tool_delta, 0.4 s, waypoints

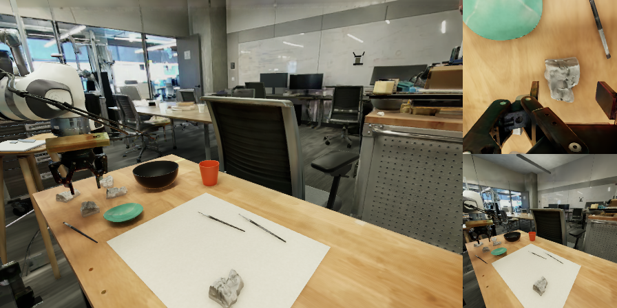R -442 303 620, 0 100 0, -82 0 -57, 59. Camera 387, -1 31 95, 100 2 0

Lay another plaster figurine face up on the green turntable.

R494502540500501500513
